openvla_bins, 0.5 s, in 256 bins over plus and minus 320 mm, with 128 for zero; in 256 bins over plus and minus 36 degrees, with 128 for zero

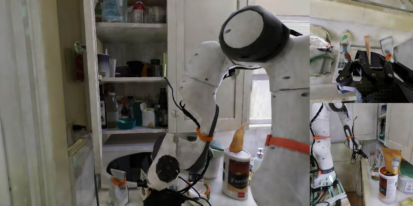R -19 380 696, -16 57 80, -98 2 -21, 67. Camera 598, -1 -99 -10

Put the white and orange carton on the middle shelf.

128 128 128 128 129 128 195
